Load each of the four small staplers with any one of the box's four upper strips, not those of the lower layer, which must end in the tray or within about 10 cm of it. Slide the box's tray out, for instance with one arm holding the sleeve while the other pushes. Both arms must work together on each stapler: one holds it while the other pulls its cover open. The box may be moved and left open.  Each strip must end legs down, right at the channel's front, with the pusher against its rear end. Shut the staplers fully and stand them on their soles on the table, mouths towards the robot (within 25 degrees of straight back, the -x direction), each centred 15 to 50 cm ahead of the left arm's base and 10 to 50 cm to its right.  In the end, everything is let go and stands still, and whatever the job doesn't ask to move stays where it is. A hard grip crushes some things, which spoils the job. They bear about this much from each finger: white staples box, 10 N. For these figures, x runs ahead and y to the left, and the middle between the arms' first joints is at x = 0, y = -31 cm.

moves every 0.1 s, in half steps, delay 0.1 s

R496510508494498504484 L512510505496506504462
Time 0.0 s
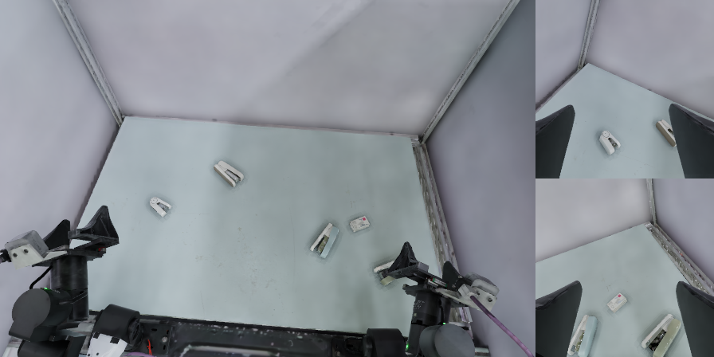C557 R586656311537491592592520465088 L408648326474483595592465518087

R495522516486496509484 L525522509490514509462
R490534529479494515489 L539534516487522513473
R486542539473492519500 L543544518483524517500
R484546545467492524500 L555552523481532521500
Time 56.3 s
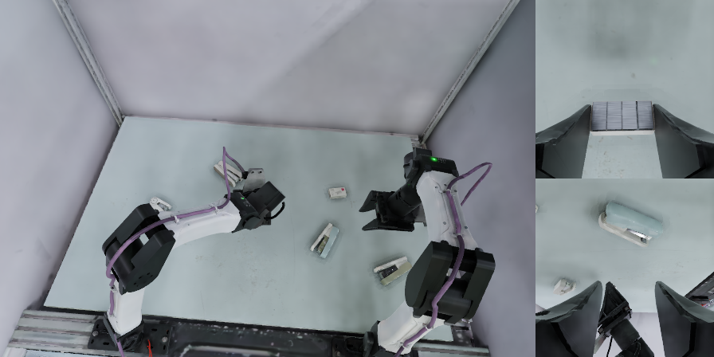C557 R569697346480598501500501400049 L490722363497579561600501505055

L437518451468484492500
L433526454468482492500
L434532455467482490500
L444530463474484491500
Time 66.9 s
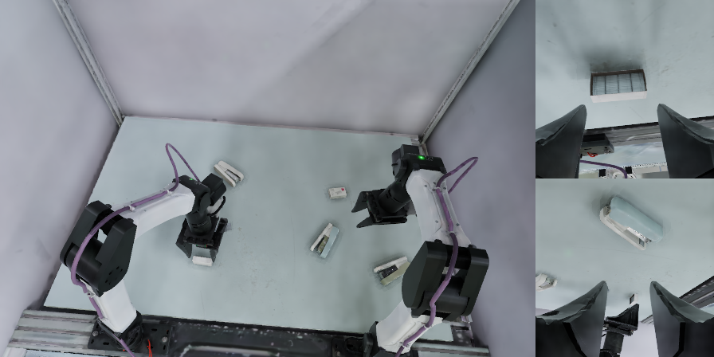C557 R565699348484599503520507402039 L458724331505599487598493483065

R462552500503444484495 L512466537521510447495
R462550500503442484495 L514478533523512445495
R464550500503444484495 L513490527525518447495
R464550500503444484495 L515496527529520446495
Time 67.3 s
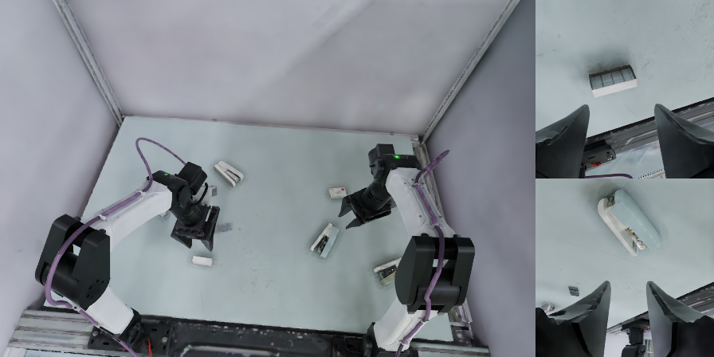C557 R558704348489599502545507411033 L458717336527596497594473479059

R464550498503446484495 L518496533533522448495
R462552498503446484500 L522494535539524448495
R464552498503450486500 L522492539543524450495
R466554498503452486500 L522494539545526451500
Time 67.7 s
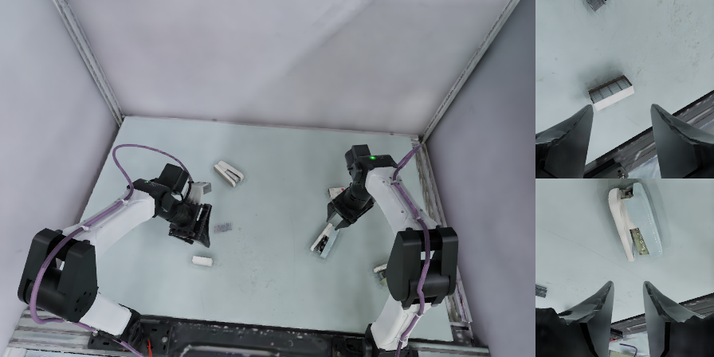C557 R550710349494600503567506426028 L458716338546589506585458468052

R476556495501464488500 L520494539548526453500
R486560493499472490500 L520492541550528455500
R496548494498484492500 L520492539552528457500
R504534496498490494500 L520490539556530459500
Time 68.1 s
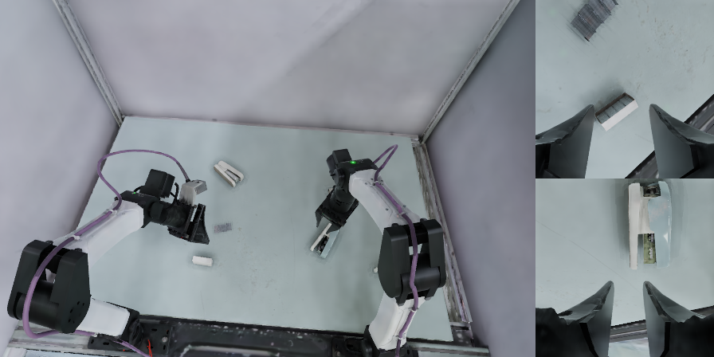C557 R545716349496600503579504438028 L459716342562577517573452453050

R506520498500494494500 L520490539558530461500
R506514496500494494500 L518488537560530463500
R506514494498494494500 L516488537562532465500
R504514494498494496500 L516486535564532467500
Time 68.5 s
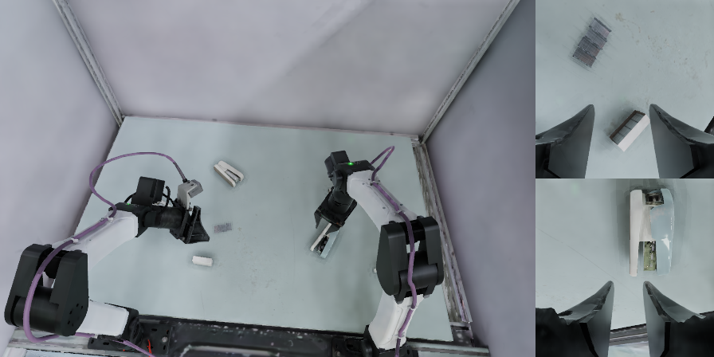C557 R546717349497600503580504440028 L460716346574563524561454435050

R504514492 L516488535566532468500
R502512494 L516492531565532470500
R502506496 L514500529563532473500
L511506525561532475500
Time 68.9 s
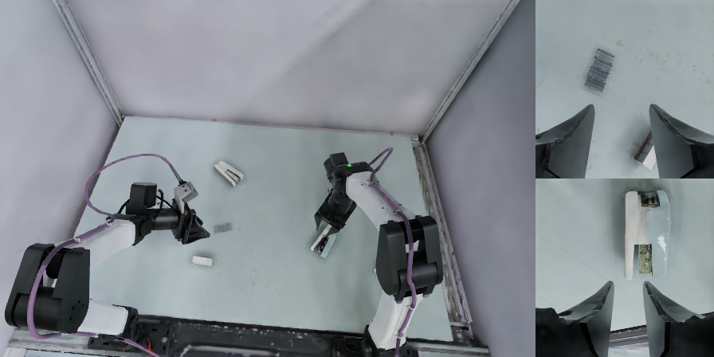C557 R546719348499600502581502441028 L460716350583547530548467419050

L509512524563532477500
L509512520565532478500
L509518520565532480500
L509520516563530483500
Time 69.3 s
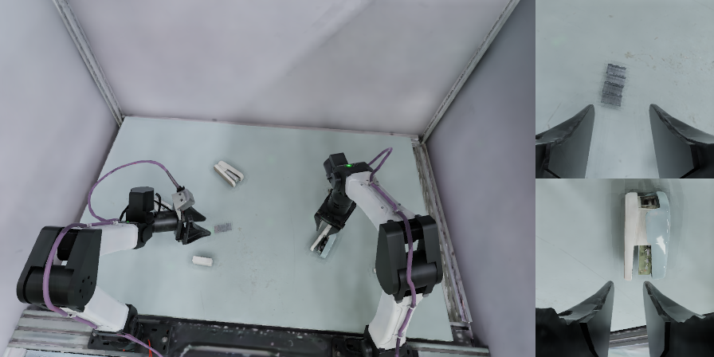C557 R546719348499600502581502442028 L461719353589534530536484408050

L507512512551524485500
L504510502535518488500
L502504496522512491500
L501510490512510491500
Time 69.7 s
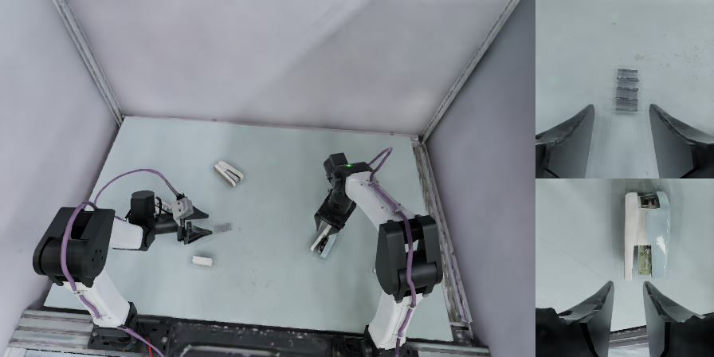C557 R546719348499600502581502442028 L462723356593525528529500404050

L501520484504508494500
L499526482500506494500
L499526480498506494500
L499526480498506494500
